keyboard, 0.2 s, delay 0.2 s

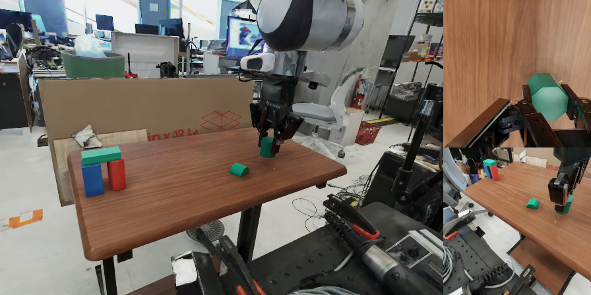R 132 227 559, 1 100 2, 61 1 -79, 38. Camera 275, 3 40 92, 100 -8 0

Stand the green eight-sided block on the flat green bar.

> r1 x37
